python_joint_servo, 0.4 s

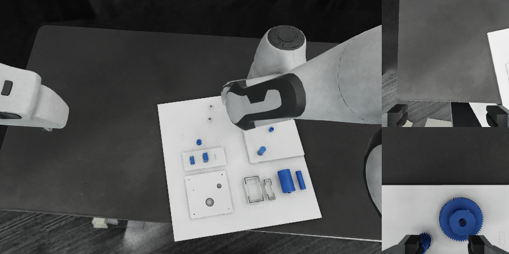R joints 12 27 1 -131 -1 158 49, 510 -129 61, 0 0 -100, 18 -98 0, 45. L joints 6 -37 9 -156 7 121 57, 329 344 325, 1 1 -100, -3 -100 -1, 78. Camera 150 41 807, 35 1 -94, 3 -100 0
right.servo_j([0.218, 0.468, 0.011, -2.289, -0.026, 2.752, 0.861])
right.gripper.move(0.045)
left.servo_j([0.112, -0.645, 0.152, -2.731, 0.116, 2.105, 1.000])
left.gripper.move(0.078)

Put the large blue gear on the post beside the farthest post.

right.servo_j([0.193, 0.498, 0.013, -2.265, -0.020, 2.761, 0.831])
right.gripper.move(0.046)
